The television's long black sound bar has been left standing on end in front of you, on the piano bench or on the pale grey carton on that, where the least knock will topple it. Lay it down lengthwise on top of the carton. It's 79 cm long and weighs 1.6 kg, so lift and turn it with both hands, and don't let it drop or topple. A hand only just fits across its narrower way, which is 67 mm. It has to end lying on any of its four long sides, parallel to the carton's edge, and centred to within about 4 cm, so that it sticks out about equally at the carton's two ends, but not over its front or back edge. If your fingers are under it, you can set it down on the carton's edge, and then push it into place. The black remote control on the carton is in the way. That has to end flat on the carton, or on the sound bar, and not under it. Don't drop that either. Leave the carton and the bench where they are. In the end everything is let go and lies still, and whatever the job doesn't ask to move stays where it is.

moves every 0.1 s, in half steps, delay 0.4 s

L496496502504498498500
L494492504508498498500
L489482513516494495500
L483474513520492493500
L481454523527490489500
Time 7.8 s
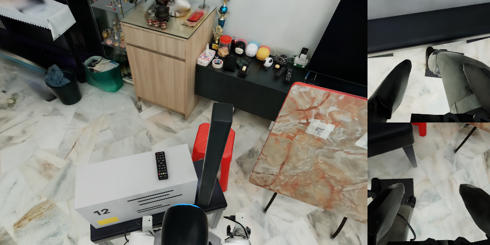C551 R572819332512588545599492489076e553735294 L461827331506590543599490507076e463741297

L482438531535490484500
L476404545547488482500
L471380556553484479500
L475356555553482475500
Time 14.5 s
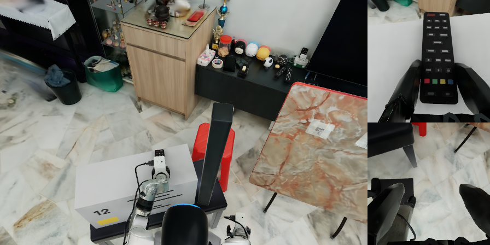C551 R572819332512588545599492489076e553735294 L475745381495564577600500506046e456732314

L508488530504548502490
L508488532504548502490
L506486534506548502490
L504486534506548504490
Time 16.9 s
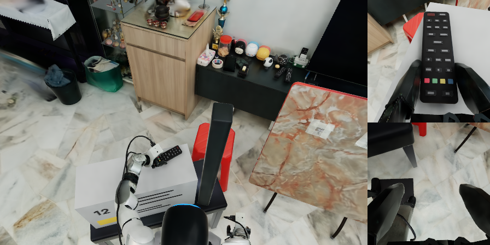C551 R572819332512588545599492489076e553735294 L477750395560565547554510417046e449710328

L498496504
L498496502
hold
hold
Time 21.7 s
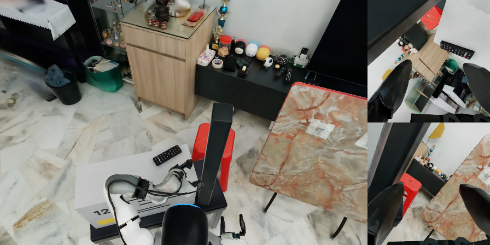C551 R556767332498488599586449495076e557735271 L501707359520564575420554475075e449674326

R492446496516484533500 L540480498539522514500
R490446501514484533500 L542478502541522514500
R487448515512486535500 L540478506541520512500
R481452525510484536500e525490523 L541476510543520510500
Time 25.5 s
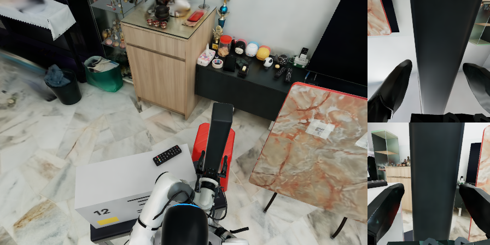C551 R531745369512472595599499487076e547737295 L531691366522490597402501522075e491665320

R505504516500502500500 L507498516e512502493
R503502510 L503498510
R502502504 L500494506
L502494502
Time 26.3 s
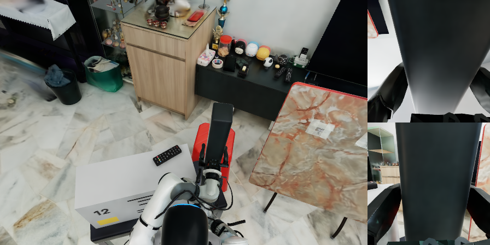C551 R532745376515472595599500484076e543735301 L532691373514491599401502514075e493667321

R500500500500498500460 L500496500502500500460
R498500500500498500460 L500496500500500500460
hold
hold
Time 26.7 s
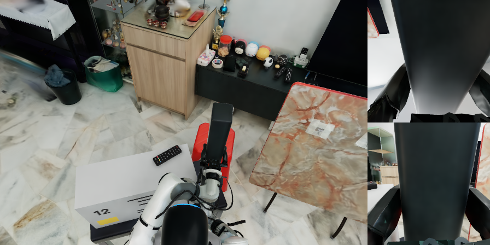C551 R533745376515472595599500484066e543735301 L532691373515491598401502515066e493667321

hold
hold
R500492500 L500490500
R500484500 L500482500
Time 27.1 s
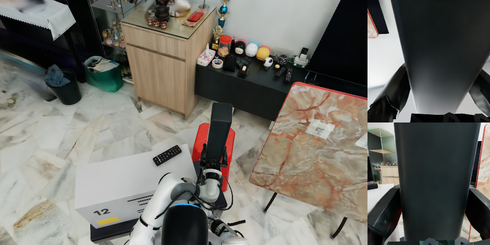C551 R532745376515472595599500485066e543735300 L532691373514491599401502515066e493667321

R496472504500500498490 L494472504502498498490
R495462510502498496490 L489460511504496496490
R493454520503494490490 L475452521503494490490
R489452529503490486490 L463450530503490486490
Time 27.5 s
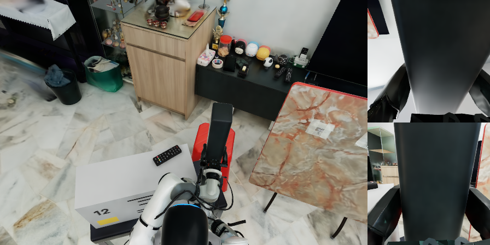C551 R532745376515474595599500485066e545735300 L532691373514493599401501514066e493667320

R486454537501488480490 L448454539501486480490
R484454541501486478490 L440456545501486476490
R482454543499484474490 L430456550499484472490
R480452541497484472490 L426458548498482470490
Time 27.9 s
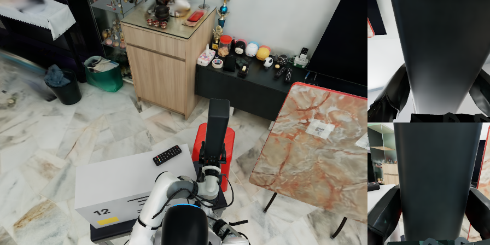C551 R531741378510476596599495488066e548735299 L528688376510494599401505511066e489665321

R478452539496484470490 L424460546498482468490
R478452537496484470490 L422462542498482468490
R478452533494484470490 L420466538496482466490
R478450531494484468490 L418466534496482466490
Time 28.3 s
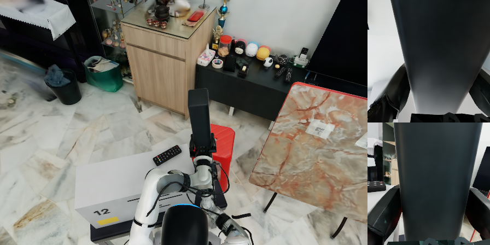C551 R526737384496480598598481500066e552732303 L516684384499499600402519499066e481664324

R477452529494486468490 L419470530498484466490
R477452527496486468490 L419472528498484466490
R479452525496486470490 L423476522498484466490
R479450523496486468490 L423476520498484466490
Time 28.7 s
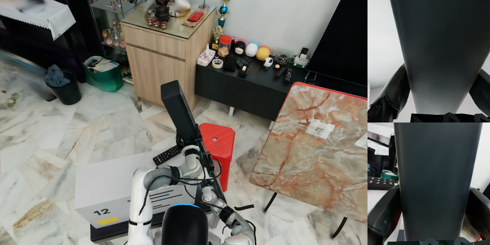C551 R520733389480490597592465516066e556728307 L501683391485509599408535483066e472664326

R479450521496488468490 L423478514500484466490
R477448519498488468490 L425478512500486466490
R477448517498488470490 L424482508500486466490
R477448515498488470490 L426484506500486466490
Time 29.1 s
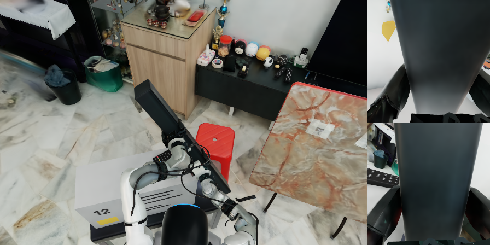C551 R514731391468502595583453530066e558723312 L487685395476520595417547470066e463665326

R477450513498490470490 L428486502500484466490
R475450513498490470490 L428486500500484466490
R473450511498490470490 L428490496502484466490
R470450510498488470490 L427492492502484466490
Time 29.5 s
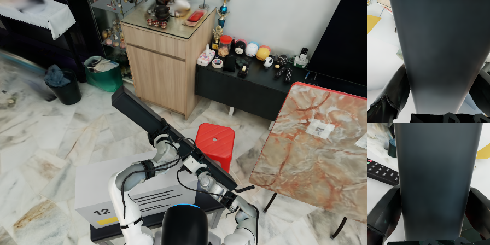C551 R506729392457520588567442546066e558715318 L469689396469536588433557453066e453667324

R468454506498488470490 L429496488502482468490
R466456506501488472490 L429498484502482470490
R464462502501490472490 L431502479502482470490
R462464500501488474490 L431506477503482472490
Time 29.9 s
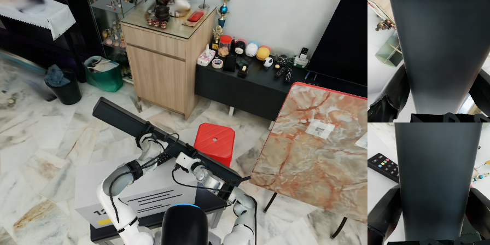C551 R500727391452535581552437558066e555709323 L457694394467548581448562441066e445669321

R462468498499490476490 L437508473503482472490
R462470496501490478490 L438508471505482474490
R462474494501490478490 L440510467505482476490e466526460
R464476492501490480490 L444514467505482478490
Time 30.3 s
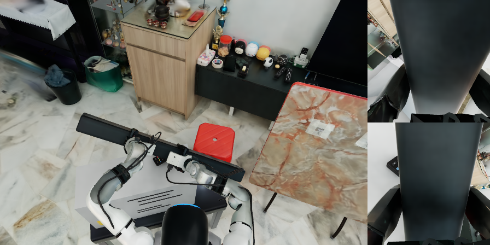C551 R490726387451552570531436570066e549701328 L442703388467563570468563429066e437673314

R462478492501490482490 L448510467507482480490
R460476492503490484490 L448508467507482482490
R459480488503490484490 L450512462507482482490
R459484486501492484490 L450516460505484484490
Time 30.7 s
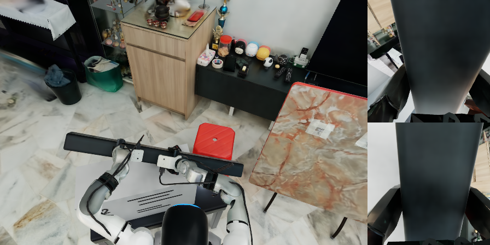C551 R483728383452563561517438577066e542696329 L432710380470573562483560422066e431676308

R457486484501492484490 L452520458505484484490
R457488482501492484490 L452522460505484484490
R459490482501492486490 L456522460505484484490
R457492480501490486490 L456522460503484486490
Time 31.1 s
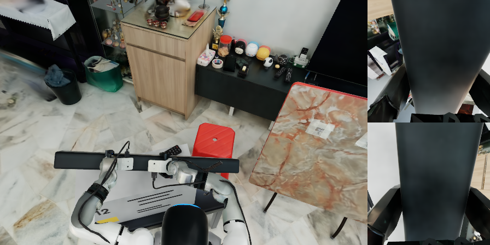C551 R475730377454572552502442582066e534692330 L423718370473580554498556417066e427680300

R459490484501492488490 L458520466505486486490
R461488488503492490490 L461516472505488488490
R468486494504494492490 L467510482508490492490
R472484497506496494490 L471508487508490494490
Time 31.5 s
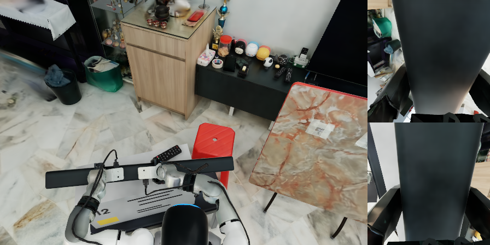C551 R467733370459580544489448585066e525690328 L415727359478586547512550414066e424683291

R480486505508498498490 L478504499510492497490
R487486511508500500490 L484500507510494499490
R491480514510500501490 L489492515512496501490
R493476516510500503490 L491486516512496503490
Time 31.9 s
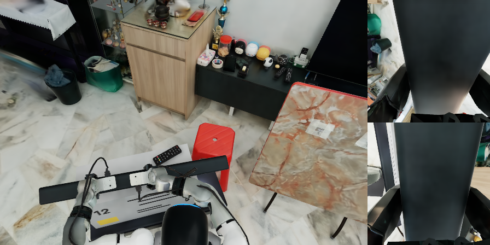C551 R461737363464586538480454586066e516690324 L409734349483590541522544413066e424684285

R495474518510500503490 L493482520512496503490
R495472520510500503490 L493482520512496503490
R495474520510500503490 L493482520512496503490
R495474518510502503490 L491480518510496503490
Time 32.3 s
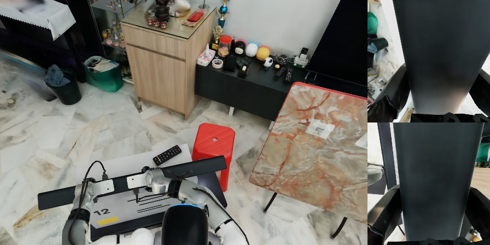C551 R460738362466586537478455586066e513690322 L408736348484590540524543413066e424685284

R495476514508500506490 L491482516508496504490
R497482510504502504490 L493488510506498504490
R496488504 L492494504
R496494500 L494500500
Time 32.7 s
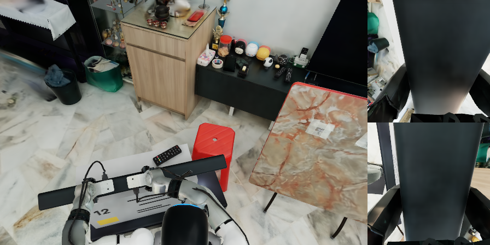C551 R460738363466586538478453586066e513690322 L408736349484589542524545414066e424685284

R496496498 L496500498
L496500498
R496498498 L496502498
hold
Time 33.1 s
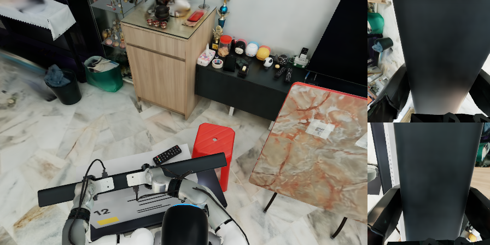C551 R460735365465584541479451584066e513689322 L408734351483588545523548415066e424685285

L498502498
hold
hold
hold
hold
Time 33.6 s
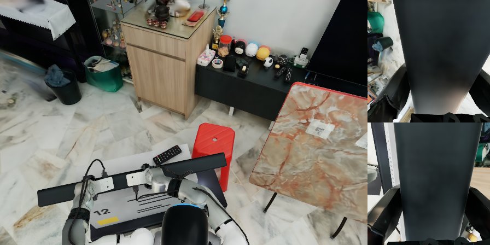C551 R460735365465584541479451585066e513689322 L408734351483588545523548416066e424685285

hold
R496506500502498500490 L496510498500498500490
R494514504 L494520500502498498490
R494522506504498500490 L494528500
R496526506 L496532498502498498490
R498526504 L500530498
R500524504 L502526498
R502520504 L502520500
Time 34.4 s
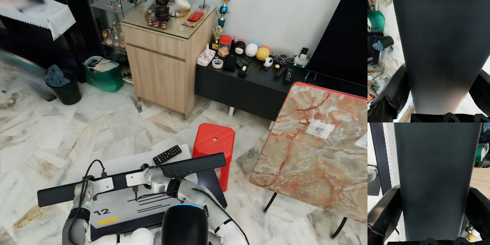C551 R458736365464584541479450584066e512690322 L406736351482587546524549416066e424684285

R502516502 L504516500
R504512502 L504510498
R504508502 L506508498
R504506500 L506506498
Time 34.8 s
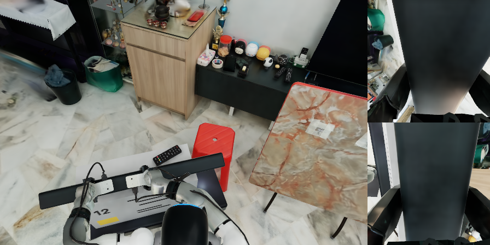C551 R458740365464584541478449583066e511692321 L406740351481587547525550417066e424684286

R504506502 L506506498
R504506502 L506504498
R504506502 L506504498
R504506500 L506504498
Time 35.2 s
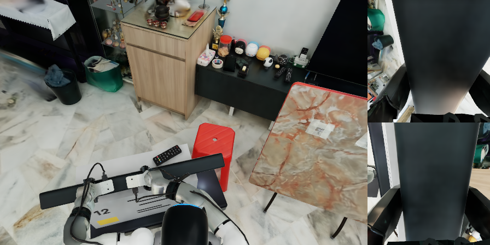C551 R458740366464583542479449583066e511693320 L406741351481586547525550417066e424684287

R504504502 L504504498
R504504502 L504502498
R502502502 L504502498
R504502502 L504500500
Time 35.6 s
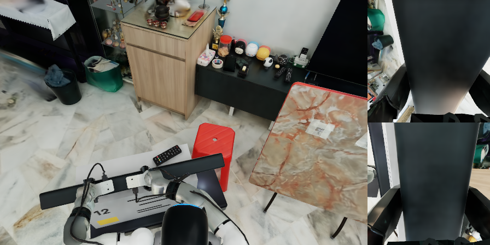C551 R458741366464583541478449583066e511693321 L406741351481586547525550417066e424684287

R504502502 L504502500
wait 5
R502502502502500498514
R502502502502500498511
R502502502502500500510
R502506494
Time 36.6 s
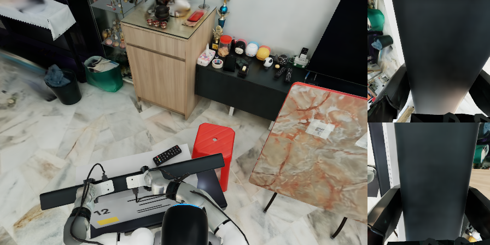C551 R458741365464584541478449583066e511693321 L406741351482587547526550417066e424684287

R502506496
R502506496
R500504496
R499496490
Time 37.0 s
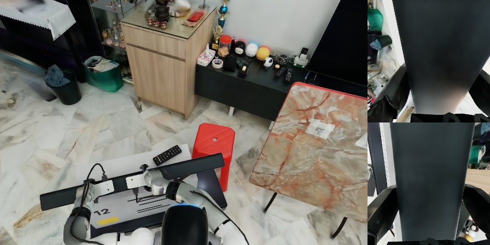C551 R458740366464582544477447581075e511693321 L406741351482587546526549417066e424684287

R503484486
R507468478
R507454474
R516442465 L500498504496500498490
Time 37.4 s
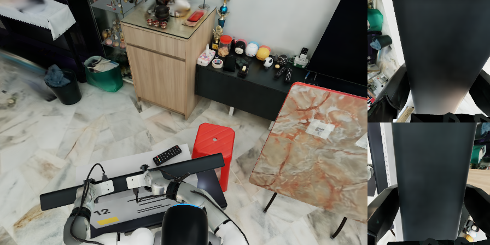C551 R458741366464583543478448582075e513693321 L406741351482587546526549417066e424684287

R526436461502500502500 L500498506492500496490
R552444463508498504500 L498500508482500495490
R572456468512498503500 L497502510476500493490
R587472476516496505500 L497502512470500492490
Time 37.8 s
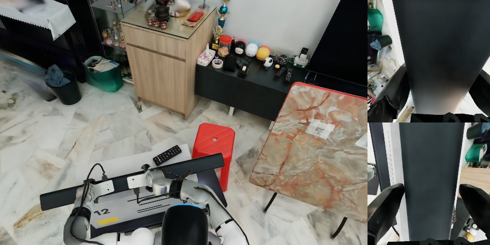C551 R461734363465583543478448583075e518689324 L406741351482587546526549417066e424684288

R587480478518494507500 L497504512465500490490
R587488484518494507500 L496506508463498488490
R588488490520494507500 L494506508463498488490
R574490492520494507500 L494506506467498490490
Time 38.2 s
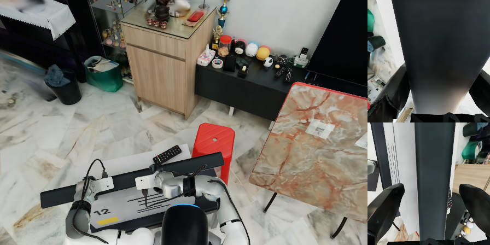C551 R472728360465581547480444581075e528686328 L405741353484592537526540412066e425684293

R562490493518494507500 L494504504471496489490
R540490494514494507500 L496504500480496491490
R530490498512496507500 L496502498486496493490
R508492498508494506500 L498500496492498496490
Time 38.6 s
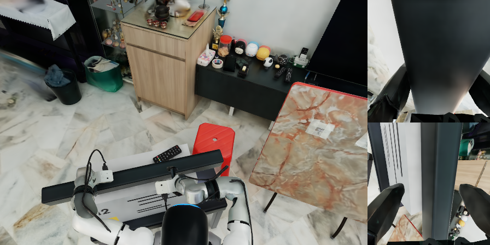C551 R490727358464576554480437575075e546689329 L405742356488598517527519406066e427684306

R498492500506496504500 L500500496496498496490
R492492500504496504500 L498500494
R494490502 L498500494
R494490502 L500500494
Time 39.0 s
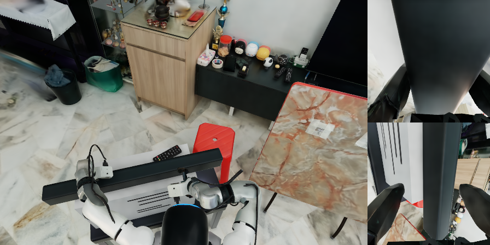C551 R500728358462571559481432571075e556690327 L405743357492600505527507404066e431688315

R494490500 L500500494
R494492500 L500500494
R496494502 L500500494
R498494502 L500500496
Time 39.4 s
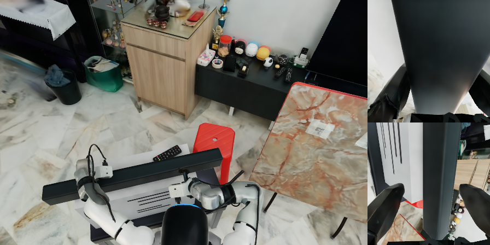C551 R500728357461571559481432570075e557690326 L405743357493600505527506404066e432688316

L498500496
L498500496
hold
hold
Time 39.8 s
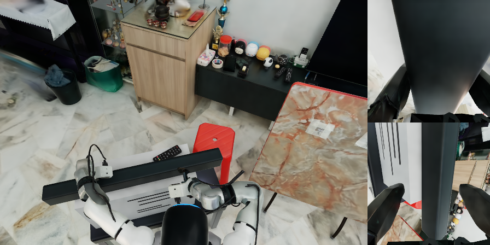C551 R499727358460570559481430569075e557690326 L405743357493600504528506404066e432688316

hold
L498500498500500502514
L498500498500500502510
L498500498498500502509
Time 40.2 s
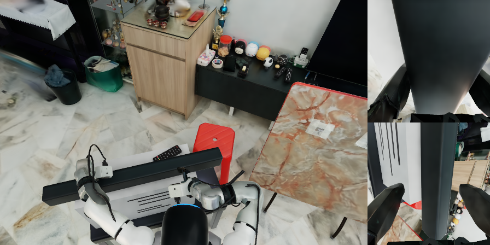C551 R499726358460570559481430569075e557690326 L405743357493600504528505404066e432688316

L502506496494504502500
L502506496494504502500
L500504496
L500504496
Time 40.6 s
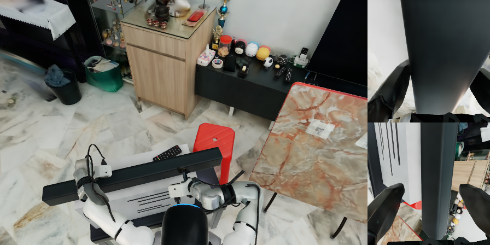C551 R499726358459570559481430569076e557690326 L404742357493600506531508405074e432688315

L500494498
L500484498
L500466500502500500500
L502454498
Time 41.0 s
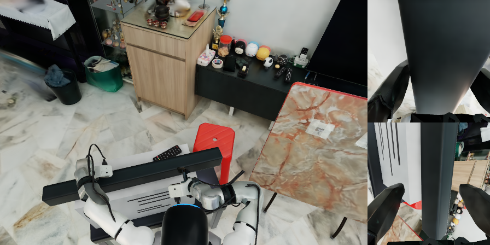C551 R499726358459570559481430569076e557690326 L405743357493600504529506405075e432688316

L502442496504500502500
L506434494506500502500
L509440482518500505500
L513448473528500509500
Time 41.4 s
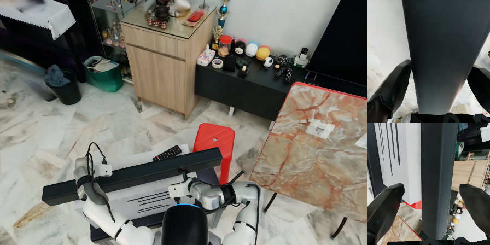C551 R499726358459570559481430569076e557690326 L405738357493600505529507404075e431685314

L517476471529500511500
L519494481523504513500
L516498495514506509500
L512490507508506506500
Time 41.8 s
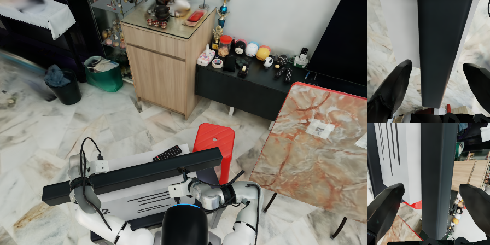C551 R499726358460570559481430569075e557690326 L404725354492598518532519407075e428681305

L509488514504506504500
L505490512
L507490512
L507490512
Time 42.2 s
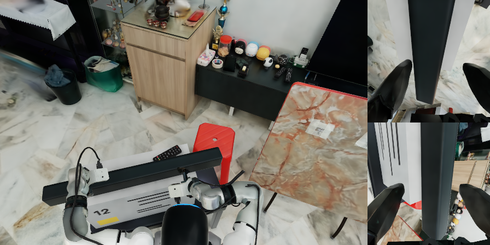C551 R499726358460570559481430569075e557690326 L406726350488596526530528409075e425682293

L504492508
L504496506
hold
hold
